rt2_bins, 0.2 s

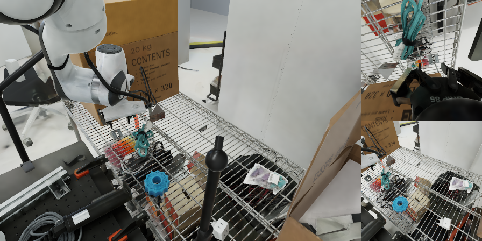R 472 285 67, 3 23 -97, -99 16 1, 65. Camera 253 -435 626, 47 64 -61, 81 -59 0

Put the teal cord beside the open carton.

0 145 105 130 121 130 91 0
